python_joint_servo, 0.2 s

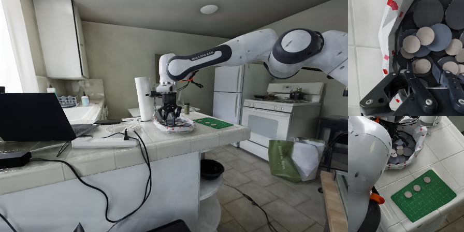R joints -2 51 25 -57 -20 104 -141, 752 148 31, -1 -1 -100, -36 -93 1, 42. Camera 230 694 237, 65 -73 -21, -75 -67 -2
arm.servo_j([-0.043, 0.882, 0.428, -1.002, -0.344, 1.809, -2.460])
arm.gripper.move(0.042)

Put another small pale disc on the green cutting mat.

arm.servo_j([-0.055, 0.874, 0.428, -1.037, -0.344, 1.848, -2.454])
arm.gripper.move(0.040)
